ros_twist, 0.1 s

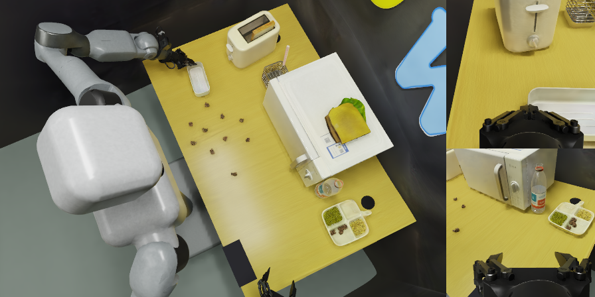R 278 -434 237, 57 48 -67, 61 -79 -5, 89. L 357 528 39, 66 -12 -74, -14 -99 4, 1. Camera 163 -211 1361, 10 23 -97, 91 -42 0

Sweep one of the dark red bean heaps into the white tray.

right_twist: {linear: {x: -0.008, y: 0.015, z: 0.012}, angular: {x: -0.02, y: 0.08, z: 0.17}}
right_gripper: {position: 0.089}
left_twist: {linear: {x: 0.023, y: -0.055, z: -0.017}, angular: {x: -0.01, y: 0.04, z: -0.14}}
left_gripper: {position: 0.000}
